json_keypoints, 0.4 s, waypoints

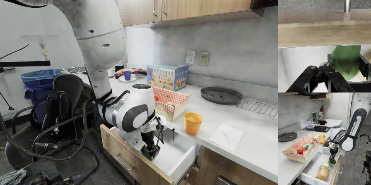R 515 -16 91, 9 0 -100, 3 100 0, 47. Camera 163 -341 587, 64 68 -36, 72 -69 -2
{"arm": {"points": [504.3, -16.0, 210.3, 513.8, -49.6, 90.7, 515.9, 17.4, 90.9]}}

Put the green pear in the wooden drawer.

{"arm": {"points": [517.0, -14.9, 204.5, 528.5, -29.1, 85.1, 529.6, -2.3, 85.1]}}
